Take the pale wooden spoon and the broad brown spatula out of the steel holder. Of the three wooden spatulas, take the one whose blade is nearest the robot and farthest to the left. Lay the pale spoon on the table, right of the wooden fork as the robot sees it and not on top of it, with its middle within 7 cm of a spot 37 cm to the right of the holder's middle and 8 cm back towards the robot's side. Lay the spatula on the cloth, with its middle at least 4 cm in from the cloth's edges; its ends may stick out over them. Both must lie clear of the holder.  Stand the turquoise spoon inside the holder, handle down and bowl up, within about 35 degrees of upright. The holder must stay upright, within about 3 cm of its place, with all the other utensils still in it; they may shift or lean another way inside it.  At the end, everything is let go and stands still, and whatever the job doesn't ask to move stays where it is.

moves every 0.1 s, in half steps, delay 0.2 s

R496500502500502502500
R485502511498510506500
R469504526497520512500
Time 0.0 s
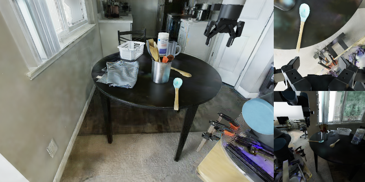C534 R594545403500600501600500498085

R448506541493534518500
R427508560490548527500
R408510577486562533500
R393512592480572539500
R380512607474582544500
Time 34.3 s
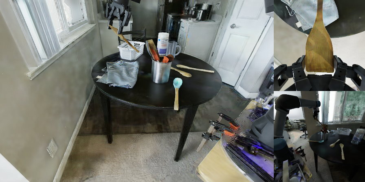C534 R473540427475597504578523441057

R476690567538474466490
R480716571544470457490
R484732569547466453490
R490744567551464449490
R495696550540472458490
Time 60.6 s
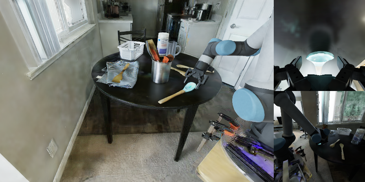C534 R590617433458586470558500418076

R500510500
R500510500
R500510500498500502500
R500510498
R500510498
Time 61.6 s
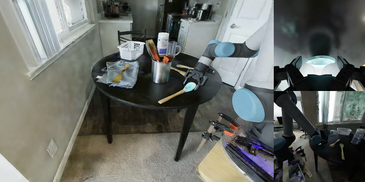C534 R590620433457585470558500418076

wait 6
R498500500500500500460
R498500500500500500460
R498500500500500500460
hold
R500500500500500500460
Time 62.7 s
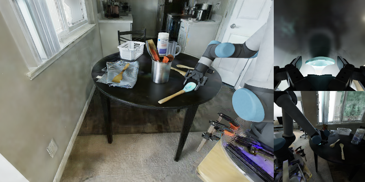C534 R590620433457585470558500418068

R500500500500500500460
R500500500500500500460
R500500500500500500460
hold
hold
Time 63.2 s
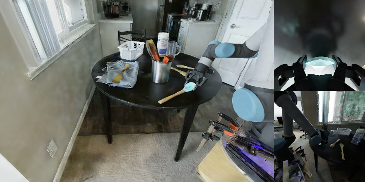C534 R590620433457585470558500418055

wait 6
R496462500502498500490
R492426500506496498490
R478392503518490491490
R466368506531484484490
R454356509541480478490
R448350509547476473490
R442348509551474473490
R440346509552474471490
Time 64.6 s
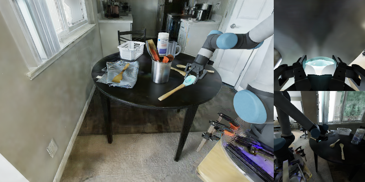C534 R585604433465591478563506423055

R438344510552474471490
R438344510554472471490
R436344510555472473490
R436344510555472473490
R435344512555472473490
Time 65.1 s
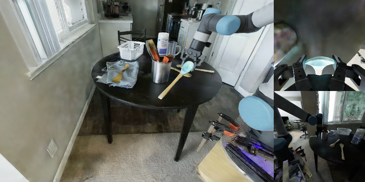C534 R576580435483598501576514437055

R435344512555472473490
R433344512555474473490
R430346510555474473490
R428346510554474471490
R428346510554472471490
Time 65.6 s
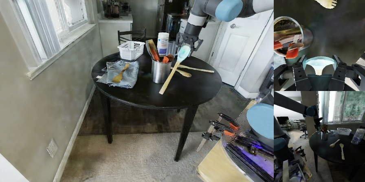C534 R567560436494597524586517452055

R426346510554472471490
R426348508553472473490
R424350508553472473490
R424350508553472473490
R422352508552472471490
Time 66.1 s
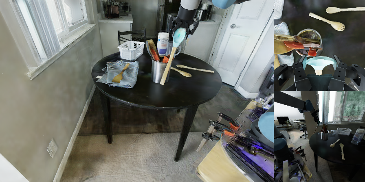C534 R556538438503587550594515470055

R422354508552472471490
R422360508552474471490
R422368508552474471490
R422382510553474473490
R422396510553472473490
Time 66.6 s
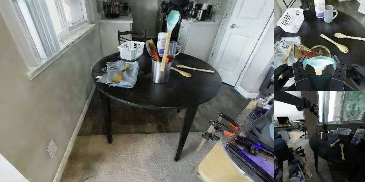C534 R544517439506570572599506487055

R423412512552472471490
R423426512552472471490
R440446509541480478490
R460464504529486484490
R478478501518494491490
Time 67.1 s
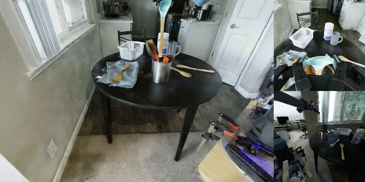C534 R532503441502546589600492502055

R490488501508496496490
R496492500
R498494500
R498494500
hold
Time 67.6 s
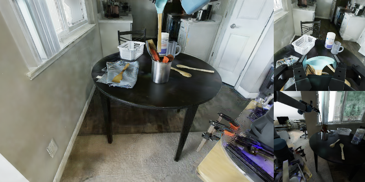C534 R530501442501541591599489504055

hold
hold
hold
hold
hold
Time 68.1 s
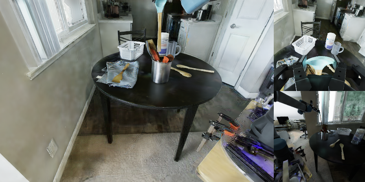C534 R530501442501541591599489504055

R506512500502500502490
R510524499
R514534501
R518542501502500502490
R516536503
R516538503
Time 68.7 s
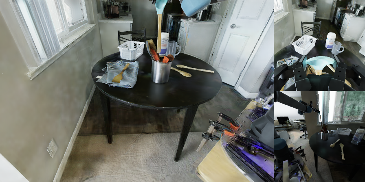C534 R530504441500540592599489504055

R516540505502498502490
R514544505
R514546507
R512548507
R512550507
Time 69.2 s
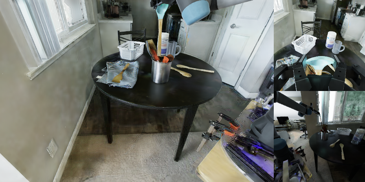C534 R532509442499539592599491505055

R511552509
R509552510
R509552510
R509554510
R509554510
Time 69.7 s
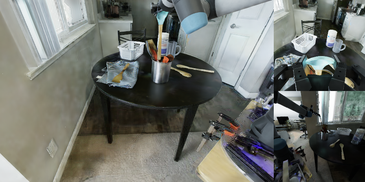C534 R533516443499539592599491505055

R509554510
R508548508
R508548508
R508548508
R508550508
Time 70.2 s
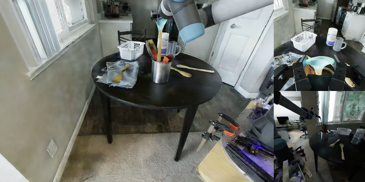C534 R534523444499539592599491505055

R506552508
R506554508
R506554508
R508548508
R508548508
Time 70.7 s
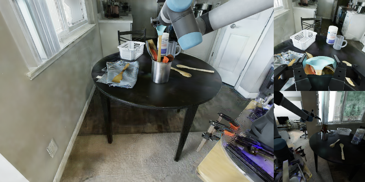C534 R534530444499539592599491505055

R508548508
R508550508
R508552508
R508554508
R508554508
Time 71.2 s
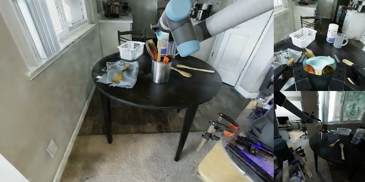C534 R535537445499539592599491505055

R508548508
R508544508
R508542508
R506540506
R506538506
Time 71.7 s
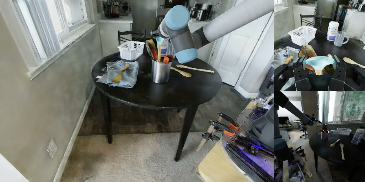C534 R535543446499539592599491505055

R506536506
R506532506
R506530506
R506528504
R506526504
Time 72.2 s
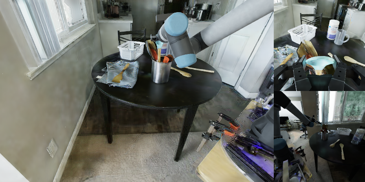C534 R535548447499539592599491505055

R506524504
R506520504
R506518504
R506518504
R506516502
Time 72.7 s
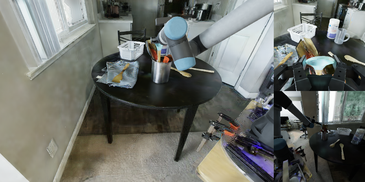C534 R536551447499539592599491505055

R506516502
R506514502
R506514502
R506514502
R506514502
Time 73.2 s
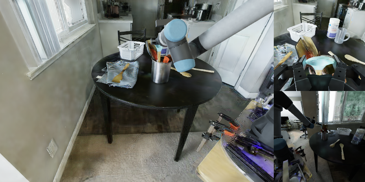C534 R536553447499539592599491505055

R506514502
R506514502
R504514502
R504512502
R504512502
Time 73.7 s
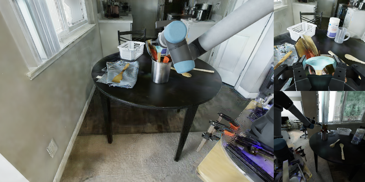C534 R536554447499539592599491505055

R506512502
R506512502
R506510502
R504508502
R504506502
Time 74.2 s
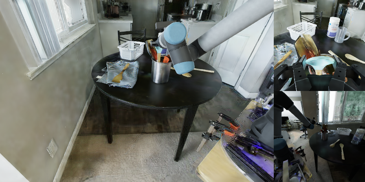C534 R536555447499539592599491505055

R504506502
R504504502
R504504502
hold
hold
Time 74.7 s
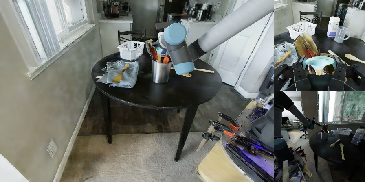C534 R536556448499539592599491505055

hold
hold
hold
R500498498500500500522
R500498496500500500522
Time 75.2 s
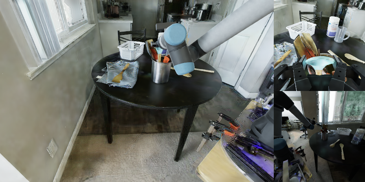C534 R537556448499539592599490505055

R500498496500500500522
R500496494500500500522
R499492484500500500522
R498486472500500500509
R498482462
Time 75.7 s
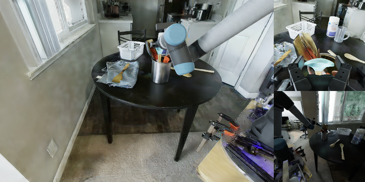C534 R537556448499539592599490505077

R499478456
R500478460
R498462438
R499444416
R500422392
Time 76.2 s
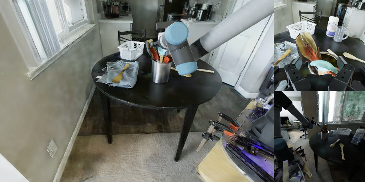C534 R537554442500540592599490505077

R499406376
R500422400
R500444428
R501466456
R501480476
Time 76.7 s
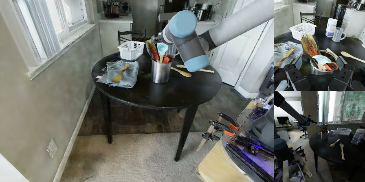C534 R537543428500540592599490505077

R499488486
R500492492
R500494494
R500496498
hold
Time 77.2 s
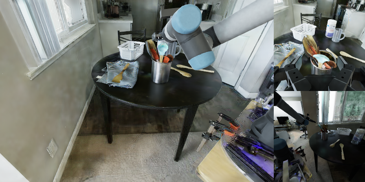C534 R537541425499539592599490505077

hold
hold
hold
hold
hold
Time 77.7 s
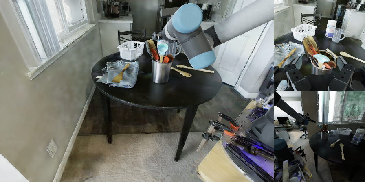C534 R537541425499539592599490505077

hold
hold
hold
hold
hold
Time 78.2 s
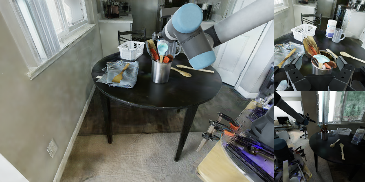C534 R537541425499539592599490505077

hold
hold
hold
hold
hold
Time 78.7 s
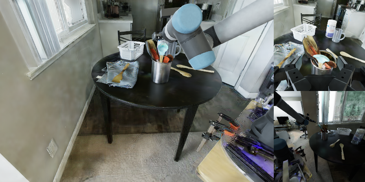C534 R537541425499539592599490505077

done
